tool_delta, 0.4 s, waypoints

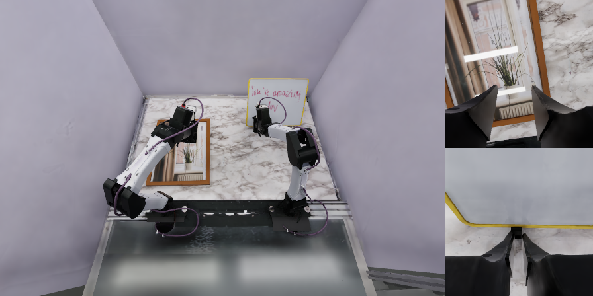R 220 927 672, -4 69 73, 100 1 5, 13. L -150 740 484, 10 75 65, 99 0 -15, 48. Camera 959, 1 87 49, 100 -1 0

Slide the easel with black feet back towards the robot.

R500500500500499500517 L503495496501502500501
